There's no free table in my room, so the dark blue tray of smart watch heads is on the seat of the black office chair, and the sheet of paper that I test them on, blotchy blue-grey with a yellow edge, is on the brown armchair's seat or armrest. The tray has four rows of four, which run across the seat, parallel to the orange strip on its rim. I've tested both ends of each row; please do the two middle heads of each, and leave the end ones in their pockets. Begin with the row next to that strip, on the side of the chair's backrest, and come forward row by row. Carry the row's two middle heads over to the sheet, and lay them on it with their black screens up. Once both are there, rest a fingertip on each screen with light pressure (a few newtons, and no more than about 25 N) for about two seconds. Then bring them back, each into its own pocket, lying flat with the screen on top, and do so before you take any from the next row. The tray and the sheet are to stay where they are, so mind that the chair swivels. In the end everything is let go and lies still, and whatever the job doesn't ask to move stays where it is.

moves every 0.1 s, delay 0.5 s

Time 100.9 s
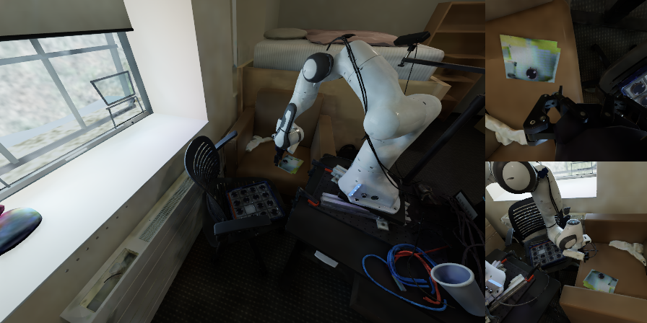C540 R564698492502600500451501413079e586534448

R507566535501497502500
R497561523502497502500
R492553517502497502500
R491541513502498501500
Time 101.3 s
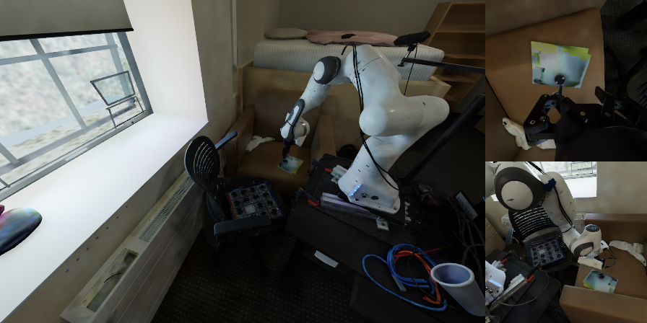C540 R581700512502600499451500413079e600541455

R492532511502498501500
R493523510
R493517508
R493513507
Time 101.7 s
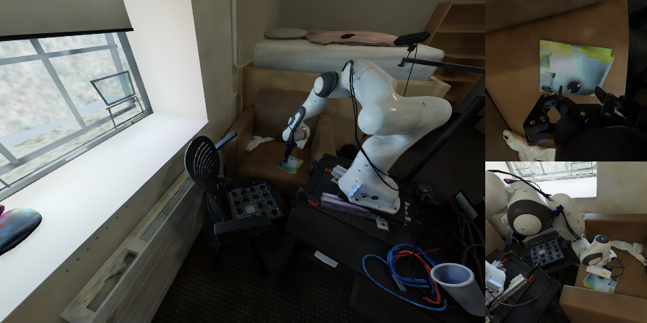C540 R587714520501600499452499413079e606556457

R493511505
R494511504
R494511503
R495511503
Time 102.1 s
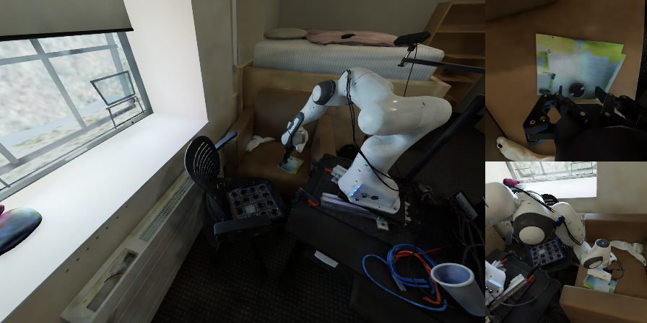C540 R586720521501600499451500413079e606563457

R496508503
R497504503
R498501503
R499498502
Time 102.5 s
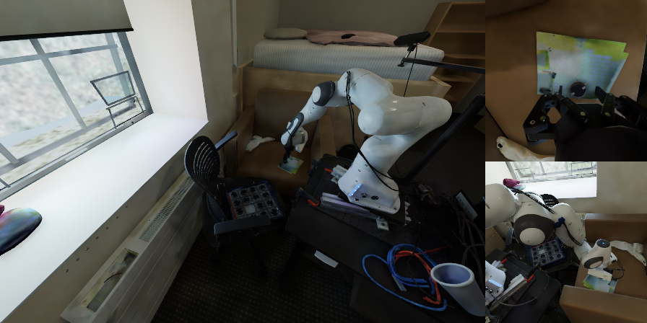C540 R586721522500600500451500413079e606565457

R500498501
R501498499
R501498498
R501498498
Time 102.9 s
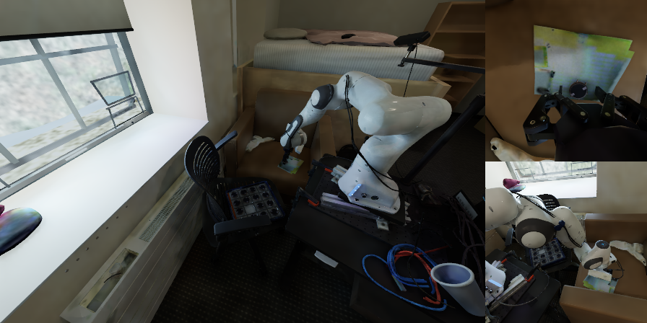C540 R585724522500600500453500412079e605568456

R501498498
R501498498
R501498498
R502498498
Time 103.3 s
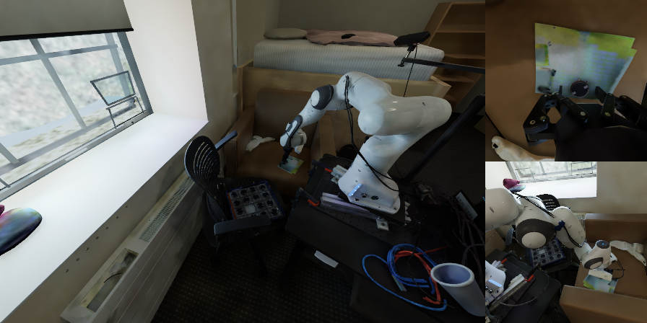C540 R584724523500600501453501412079e605569456

R501498498499500500460
R501498498499500500460
R501498499499500500460
R501498500500500500460
R500498500500500500471
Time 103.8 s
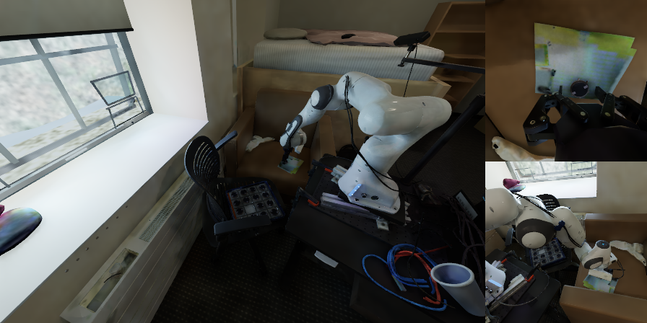C540 R584724523500600501453501412079e605569456

R500498500500500500480
R501495499500500500481
R501492499500500500481
R500484499500500500481
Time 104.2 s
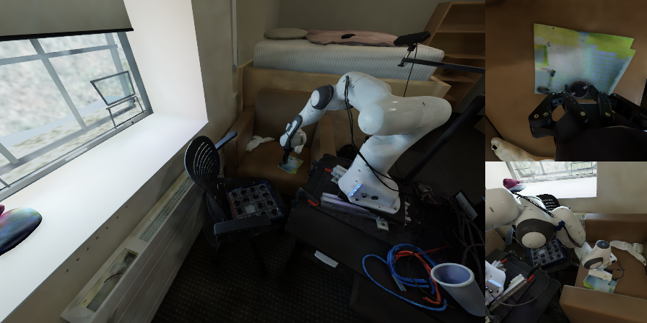C540 R584724523500600500453500412051e605568456

R500476499
R496462493
R493449486
R481442467
R469439450
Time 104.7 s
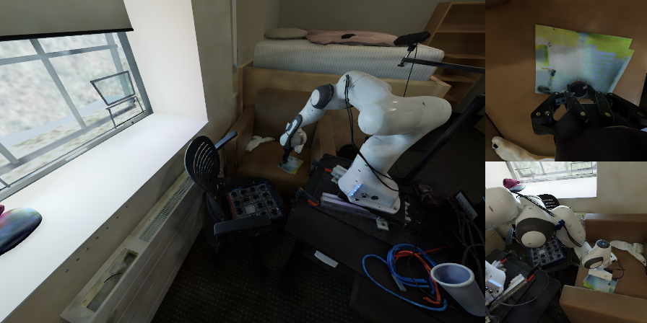C540 R584723523500600500453500412045e605567456

R457450430
R451461416
R449474410501502498490
R450484410502503498490
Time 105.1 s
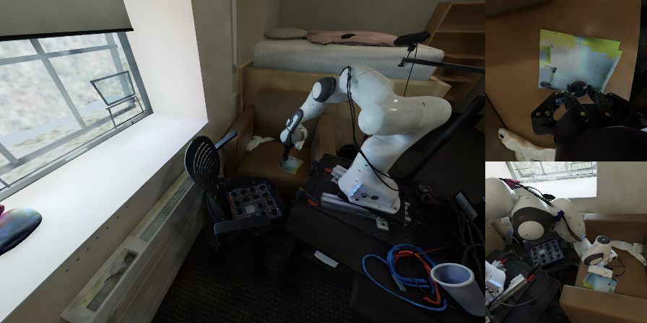C540 R584716523500600500454500411045e605560457

R450489414503503498490
R449492417503503499490
R448493420503503500490
R447493423503503500490
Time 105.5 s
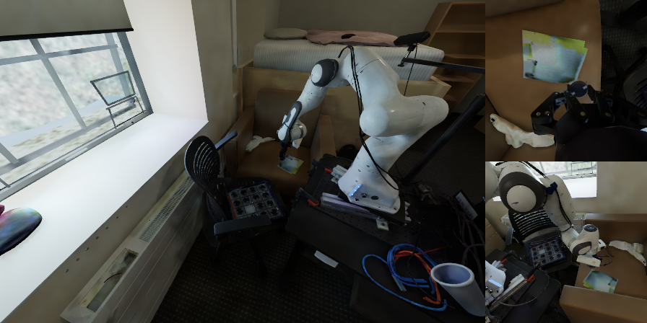C540 R571702504499600498455498411045e595540453

R447493424503502500490
R446494425503502500490
R444494425503502501490
R443495425503503501490
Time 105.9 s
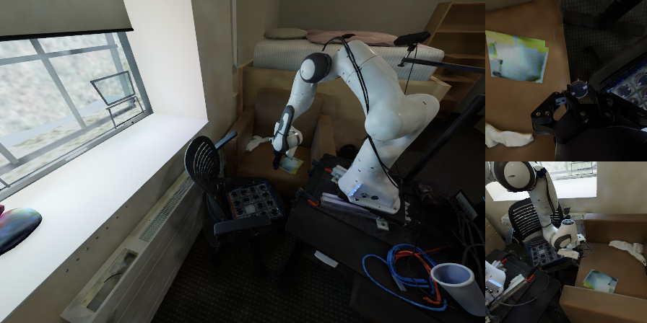C540 R555700476502600498455499411045e578533444

R442497425503503501490
R440498424503503502490
R442503427502503502490
R445507431502503502490
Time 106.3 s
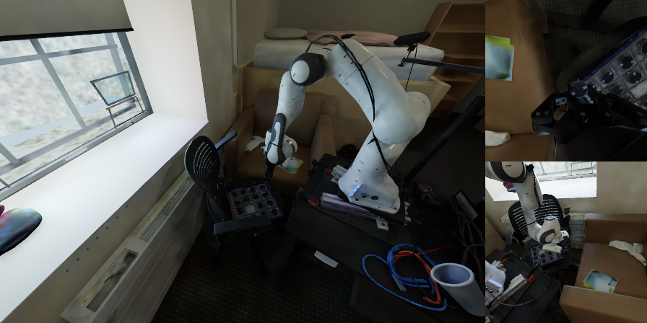C540 R541699451504600498456500410045e562531430

R451513444501503502490
R457519455500503502490
R467527471500503502490
R475532483500503501490
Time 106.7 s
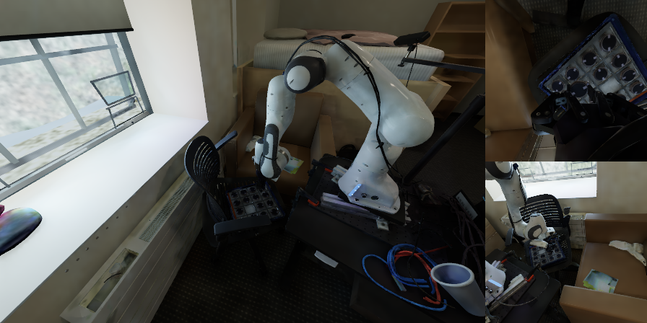C540 R526698426505600499456502410045e550530411

R482535492500503501490
R485535497500503501490
R487532500500503502490
R487530500500503502490
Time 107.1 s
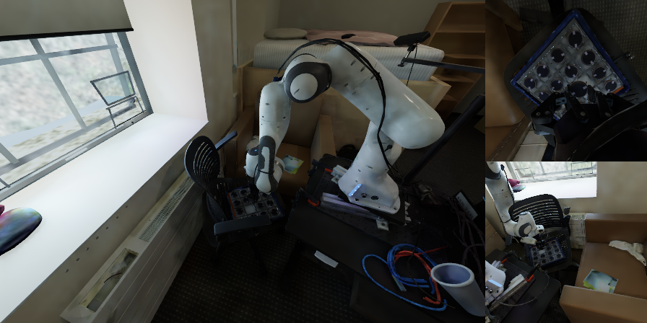C540 R516698409504600501456503410045e544530396

R487526500500503502490
R487524500500503502490
R487522500500503502490
R487520500500503502490
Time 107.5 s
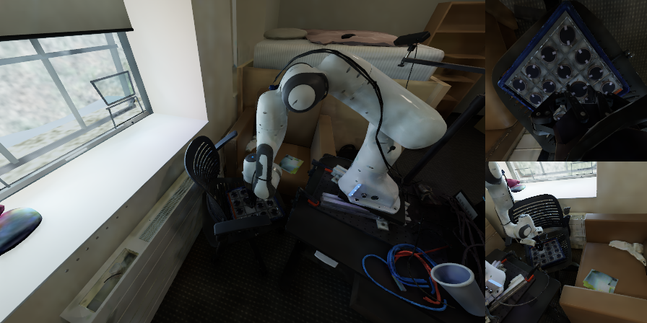C540 R513705404505600501456503410045e541537393

R487517500500503502490
R488515500500503502490
R488512500500503502490
R489511500500503502490
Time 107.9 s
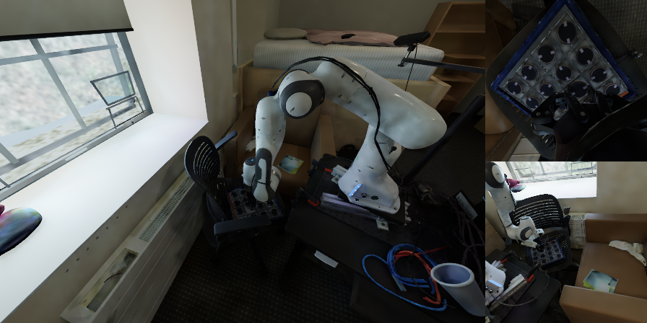C540 R513710404505600501456503410045e541541393

R489511500500503502490
R489511500500503502490
R491510499
R493508499
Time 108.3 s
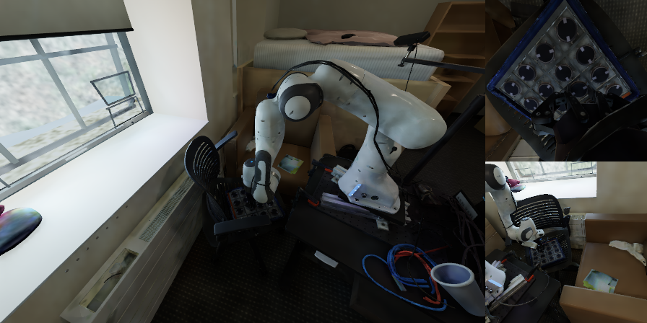C540 R512712404505600501456503410045e540543393

R496505498
R498501498
R499499498
R499498498
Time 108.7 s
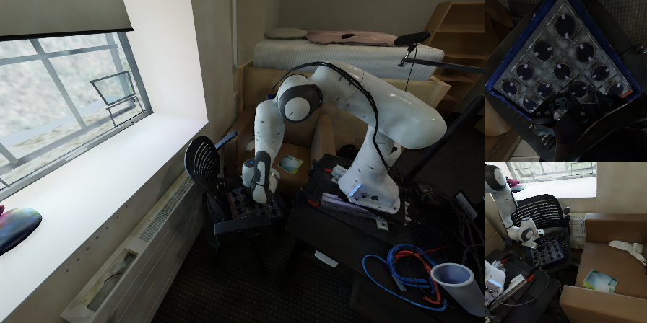C540 R511713405504600501454503411045e540545393

R500498499
hold
hold
hold
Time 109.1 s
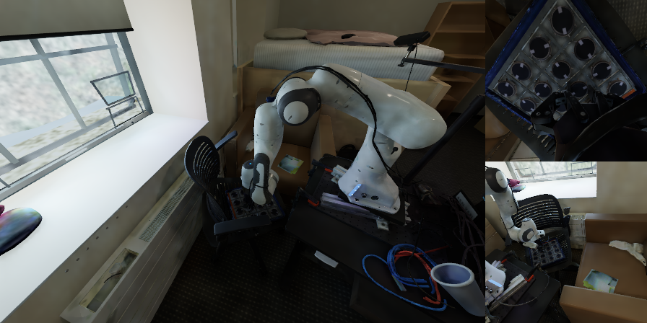C540 R510715405504600501453502412045e540547393

hold
R501499501
R501499500
R501499500
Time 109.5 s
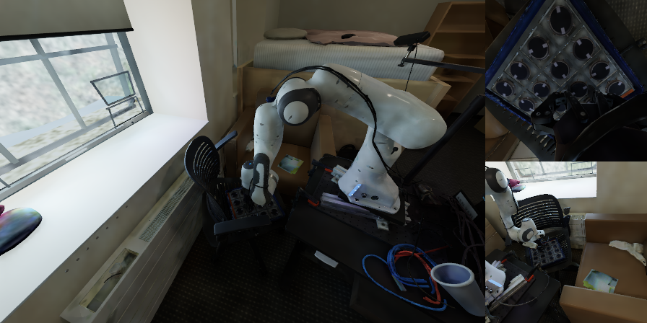C540 R509715404504600500453502412045e540547393

R502499499
R502499499
R502499499500500500534
R501498499500500500534
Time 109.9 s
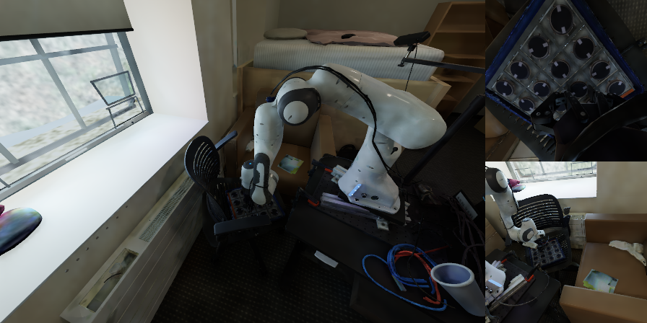C540 R509715404503600500453502412045e540547393

R500495499500500500534
R500492500500500500525
R502484500500500500515
R504477501500500500506
R519475505
R534476509
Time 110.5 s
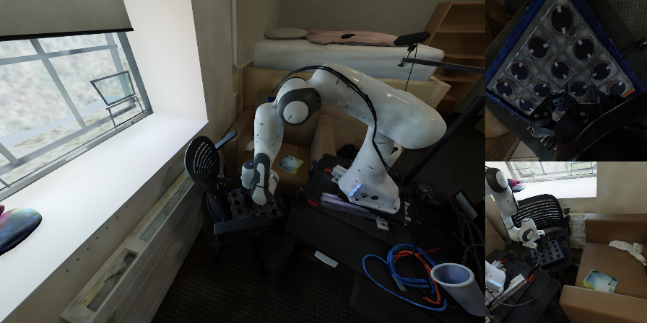C540 R509715404503600501453502412059e540547393

R544486511
R549494512
R536505508
R523512505
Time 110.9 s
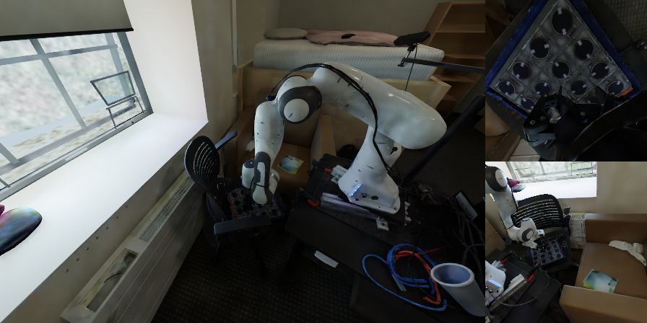C540 R510712405503600501453502412079e540545394

R509515502500497500500
R502517501500497500500
R498514501500497500500
R496511503500497500500
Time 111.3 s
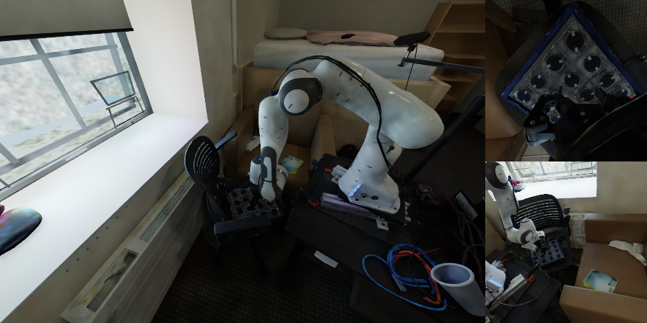C540 R521710408503600501451502413079e542541398

R495509504500497501500
R495507505501497501500
R495507505500497501500
R496507505500497500500
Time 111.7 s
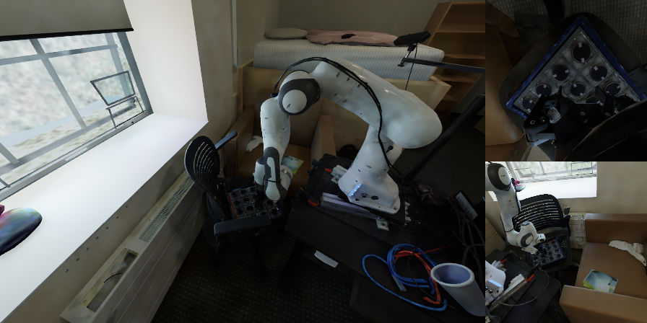C540 R526712408504600500451502413079e542543401

R497507504
R498505503
R500503502
hold
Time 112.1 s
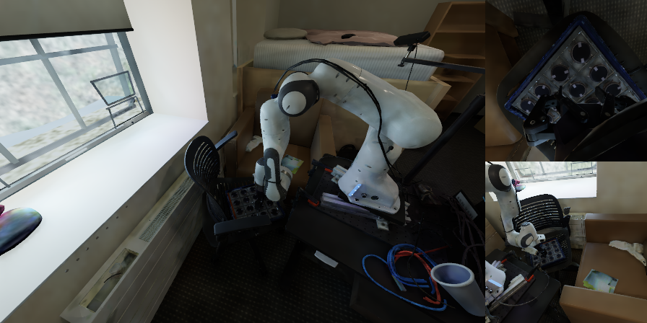C540 R526712408503600500451502413079e542544401

hold
hold
R501499499
R501499499
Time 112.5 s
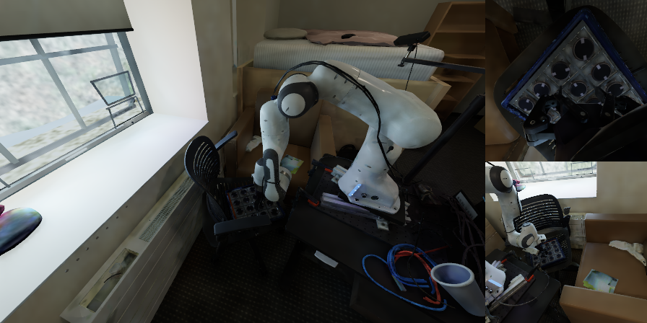C540 R525714409503600500453502412079e542546401

hold
hold
hold
R500498500
R500498500
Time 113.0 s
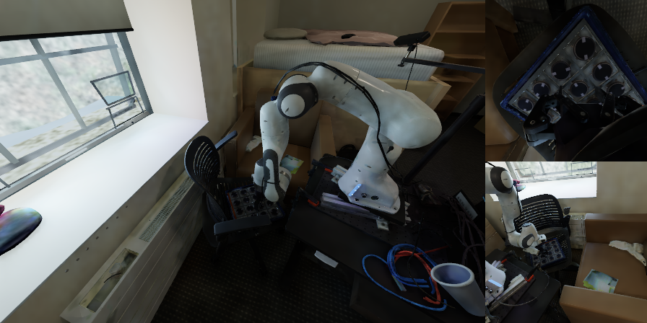C540 R525715409503600500454502411079e542546402

R500498499500500500460
R500498499500499500460
R500498499500499500460
R500498500500500500461
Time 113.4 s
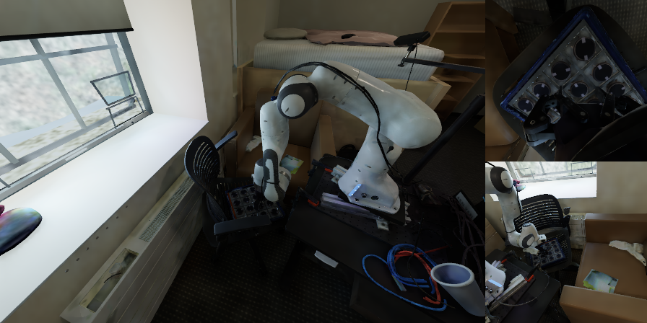C540 R525715409503600500453502412079e542546402

R500498499500500500470
R502500498500500500480
R502497498500500500481
R502494499500500500481
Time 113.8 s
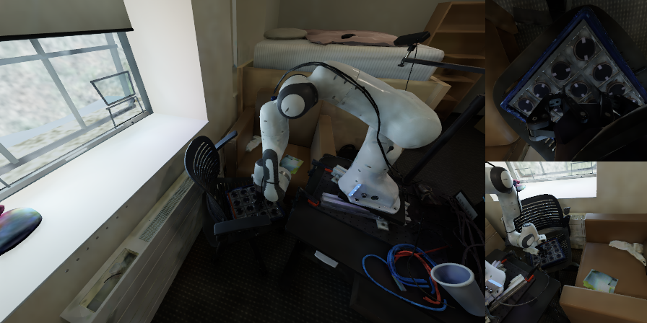C540 R525715409503600500453502412061e542546402

R503485500500500500481
R503477501
R509465512
R516456522
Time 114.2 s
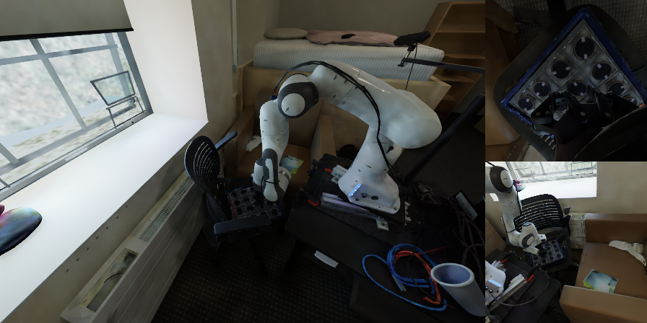C540 R525714409503600500453502412045e542545402

R531456543
R545458561
R555468574
R560477580
R561485580500499502490
R559490579
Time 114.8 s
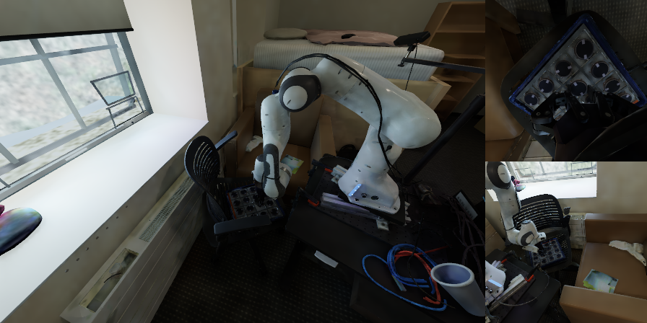C540 R526708411503600500453502412045e544540404

R556493577
R553494577500498503490
R551495578500498503490
R550496580
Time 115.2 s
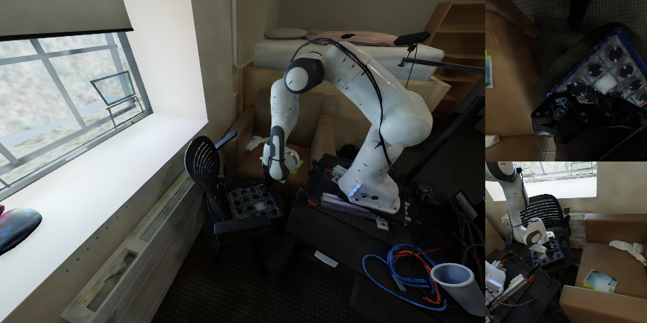C540 R540700433504600501452502412045e554532419

R550498582
R551499583
R549506582
R548514581500499503490
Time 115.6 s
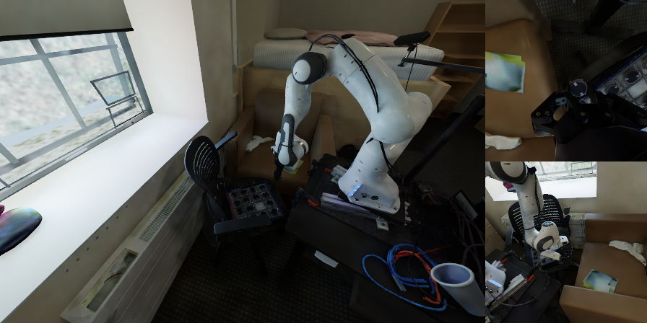C540 R558699456503600501452502412045e570530437

R541530573500499503490
R535544565501499503490
R523556548501498502490
R512563534
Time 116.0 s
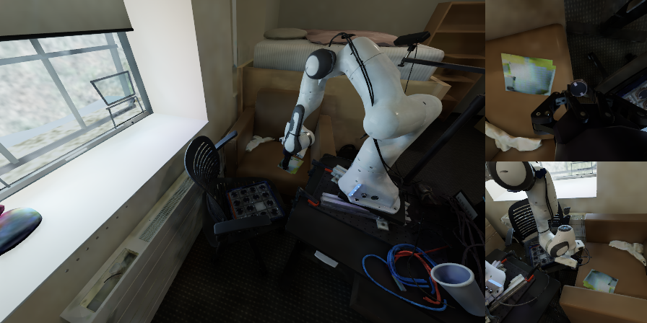C540 R575698480503600500452501412045e588531448

R501559521
R496552514
R496541511
R497532509
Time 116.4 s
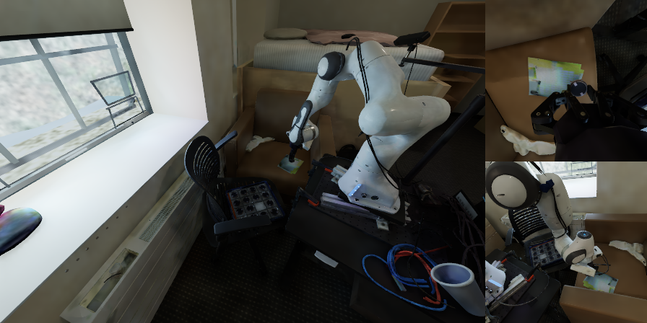C540 R590701501502600499452500412045e604537455

R499524509
R499520508
R499515506
R499511505
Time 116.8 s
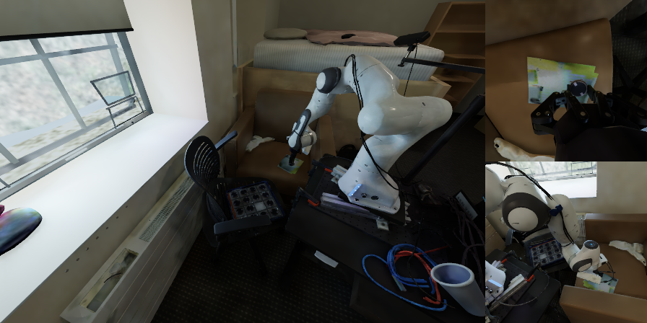C540 R592715506501600499453499412045e607551458

R500509504
R500507504
R500507503
R500507503
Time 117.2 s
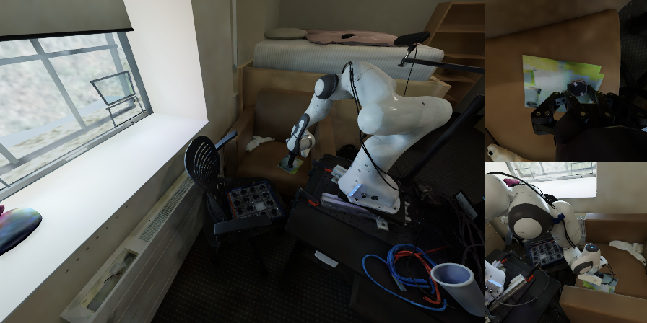C540 R591720507501600499453500412045e607557458

R500507502
R500505501
R500503501
hold
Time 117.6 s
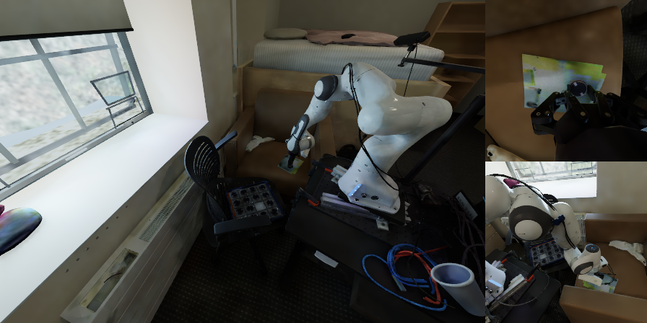C540 R591721507501600500453500412045e607558458

hold
hold
hold
hold
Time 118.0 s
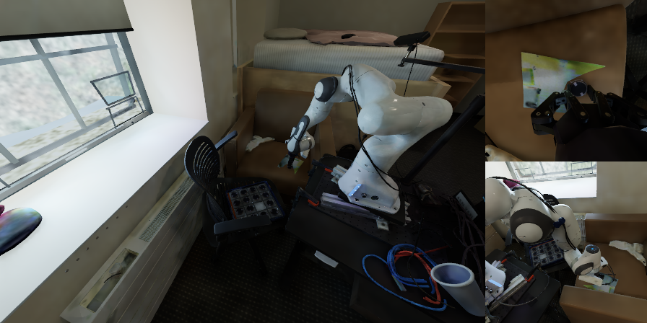C540 R591723508500600500455500411045e608560458

R500500500500501500534
R500500500500501500534
R500496500500500500534
R500493500500500500525
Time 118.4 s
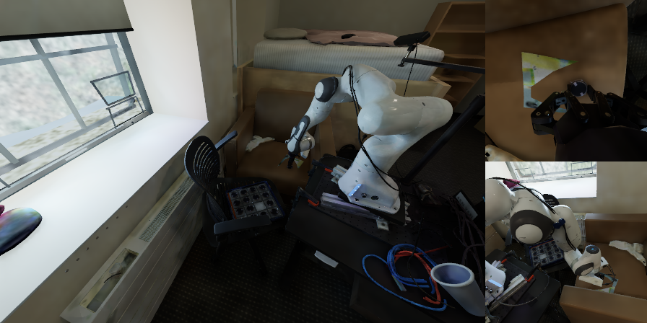C540 R591723508500600500454500411045e609560458

R500484499500500500516
R499475499500500500506
R494459492
R488445483
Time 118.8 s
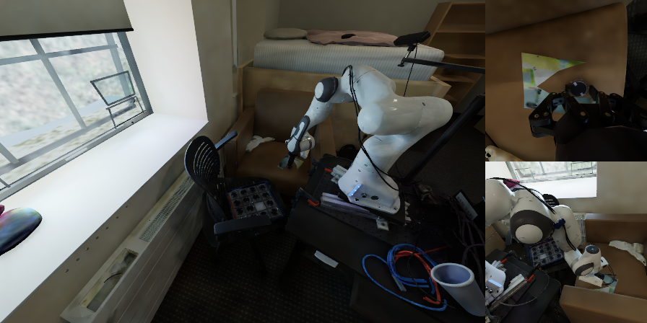C540 R591723508500600500453500412059e609560458

R473438462
R460437444
R448447425
R444457415
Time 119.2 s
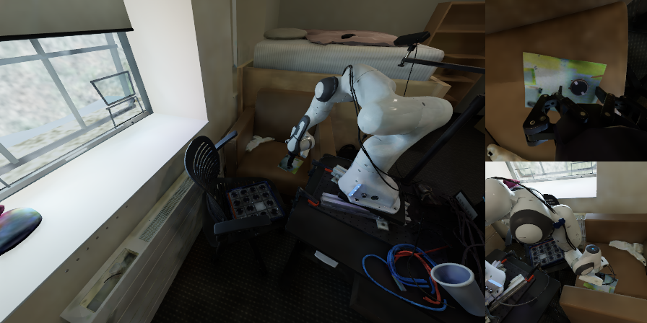C540 R591722509500600501453501412079e608558458

R445468412500500497500
R448476415500501496500
R450480419501502496500
R451482423502502496500
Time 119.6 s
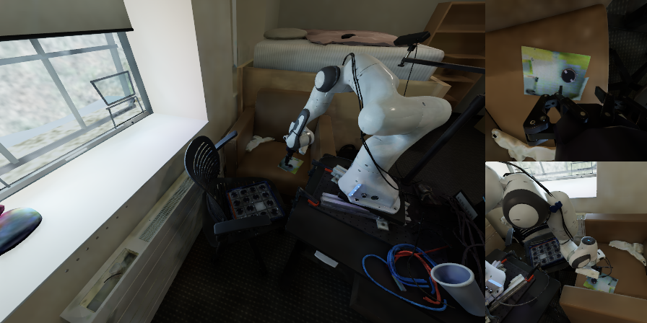C540 R582710503498600501453500412079e603547456

R451483427502502496500
R451483429503501496500
R450485431503501497500
R450486432503502497500
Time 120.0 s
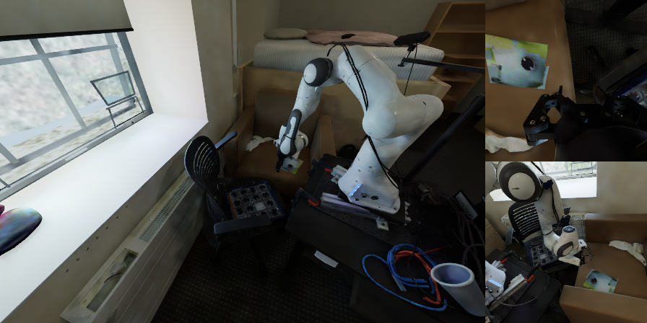C540 R561705477499600499455498411079e584539449

R453492437503502498500
R456496441503502498500
R465505454502502498500
R471515465502502498500
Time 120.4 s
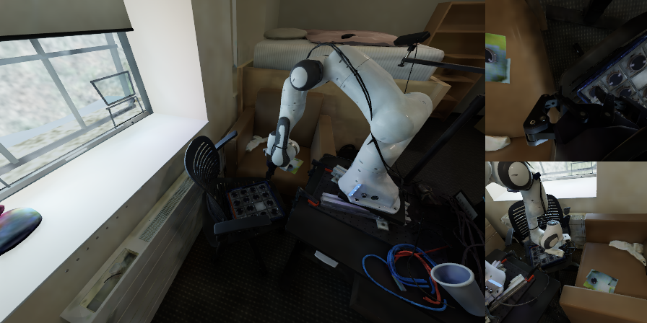C540 R542705453501600498455498411079e565537435

R485523482
R495528495
R503525504
R505520508
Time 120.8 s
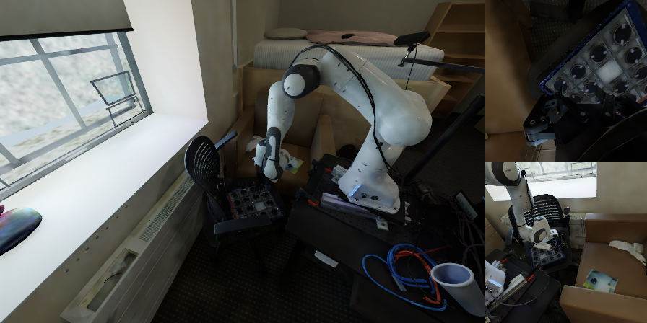C540 R525705432502600499455500411079e551537418

R504512508
R503505508
R503500508
R503498507
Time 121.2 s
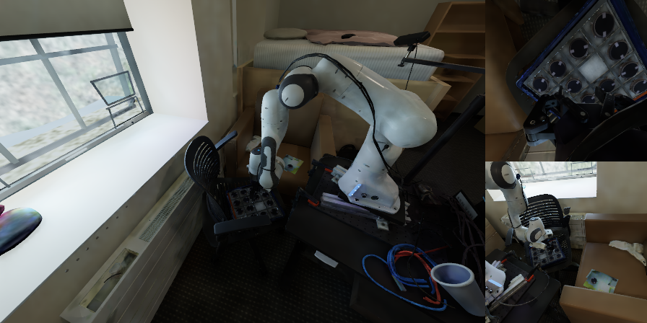C540 R519710423502600500455501411079e546542410

R504497507
R504497506
R504497503
R503497501
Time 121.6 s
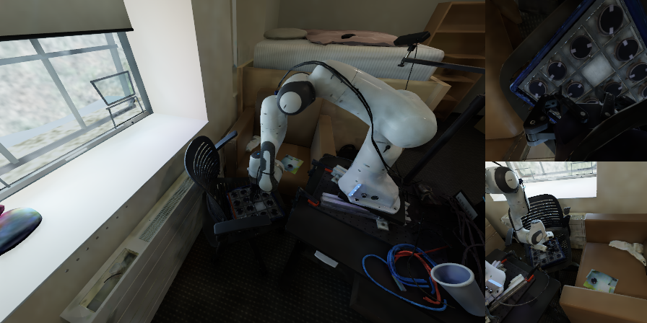C540 R519715423503600500455501411079e545547410

R502497499
R501497499
R501497499
R501497499
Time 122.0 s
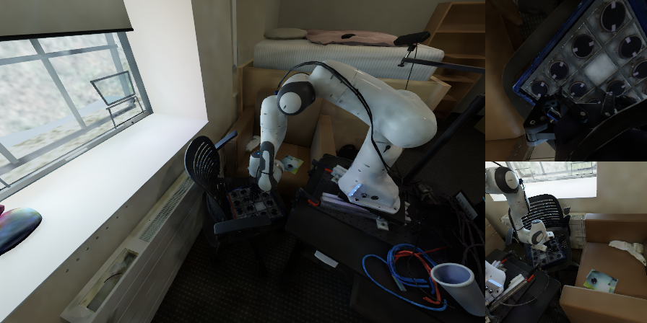C540 R519715425503600500452502412079e545547410

R501497500
R501497500
R502497500
R502498499
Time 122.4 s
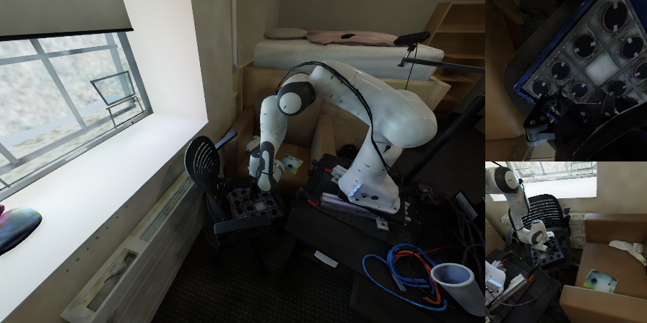C540 R519715425503600501453502412079e545547410

R502499499
hold
hold
hold
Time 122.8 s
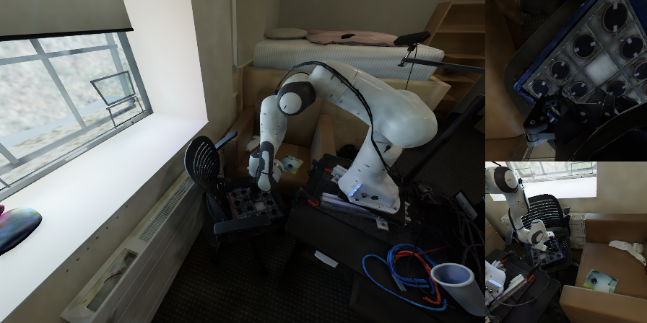C540 R519715425503600501454502411079e545547409

hold
hold
R499500500500500501460
R499500501500500500460
